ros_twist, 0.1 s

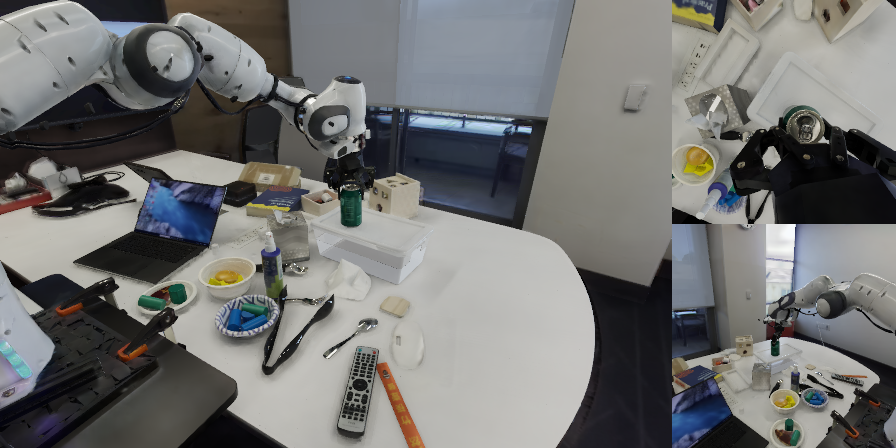R 818 -140 210, 22 10 -97, 49 -87 2, 65. Camera -72 -651 614, 76 48 -43, 53 -85 -2

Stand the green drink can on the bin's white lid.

twist: {linear: {x: 0.000, y: 0.000, z: 0.000}, angular: {x: 0.00, y: 0.00, z: 0.00}}
gripper: {position: 0.064}
